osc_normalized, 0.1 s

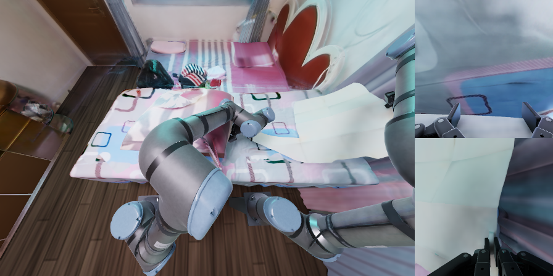R 433 -885 350, -4 -34 -94, -10 -93 34, 9. L 442 -135 65, 11 55 -83, -98 20 0, 88. Camera 75 3 759, 44 -3 -90, -3 -100 2

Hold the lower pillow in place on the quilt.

[-0.001, -0.010, 0.007, -0.003, 0.003, -0.002, 1.00, 0.000, 0.000, 0.000, 0.000, 0.000, 0.000, -1.00]
